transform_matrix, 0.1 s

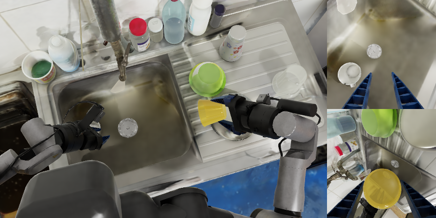R 292 -413 339, 52 50 -69, -73 -14 -66, 73. L 340 -34 221, 18 -51 -84, -79 -58 19, 39. Camera 32 -171 1433, 27 -7 -96, -25 -97 0
right matrix: 0.431 -0.734 0.525 0.292 -0.854 -0.144 0.500 -0.413 -0.292 -0.664 -0.689 0.339; gripper: 0.073
left matrix: 0.588 -0.789 0.175 0.340 -0.632 -0.584 -0.510 -0.034 0.505 0.189 -0.842 0.221; gripper: 0.039

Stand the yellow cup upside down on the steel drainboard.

right matrix: 0.461 -0.735 0.497 0.282 -0.885 -0.339 0.319 -0.477 -0.065 -0.587 -0.807 0.340; gripper: 0.032
left matrix: 0.559 -0.804 0.204 0.354 -0.753 -0.595 -0.281 0.001 0.347 0.004 -0.938 0.167; gripper: 0.040
